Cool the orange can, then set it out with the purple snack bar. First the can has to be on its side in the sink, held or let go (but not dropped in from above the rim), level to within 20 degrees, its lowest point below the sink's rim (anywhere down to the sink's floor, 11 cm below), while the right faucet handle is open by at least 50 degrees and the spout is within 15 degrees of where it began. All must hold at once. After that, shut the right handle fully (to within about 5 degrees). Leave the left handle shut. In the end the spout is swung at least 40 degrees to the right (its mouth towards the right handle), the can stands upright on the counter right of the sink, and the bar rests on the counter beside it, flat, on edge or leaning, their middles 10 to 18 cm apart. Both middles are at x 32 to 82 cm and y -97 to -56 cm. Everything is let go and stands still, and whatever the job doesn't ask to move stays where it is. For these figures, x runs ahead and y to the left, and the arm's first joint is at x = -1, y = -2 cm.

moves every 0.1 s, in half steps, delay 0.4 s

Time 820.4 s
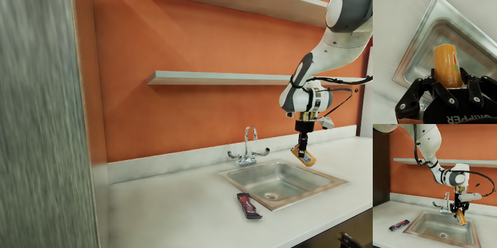C508 R640574460498599511448508415057e613453353

R581496559526508530490
R583494558525508532490
R576492558524508530490
R581490561526508532490
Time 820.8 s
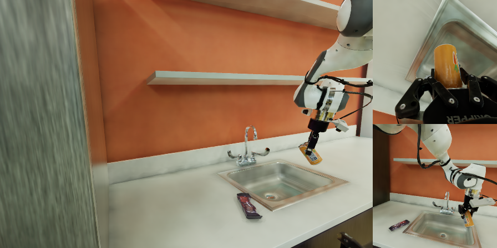C508 R651573465485597521442508419057e621455354

R584490562527508534490
R579490561526508532490
R586494562526510532490
R589498565529510533490
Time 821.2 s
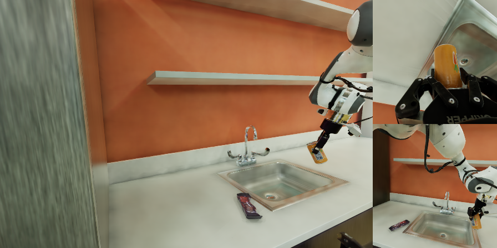C508 R663573470473592530436506423057e631461356

R584500562528510531490
R579516560525510528490
R569528554524508524490
R551524549520506519490
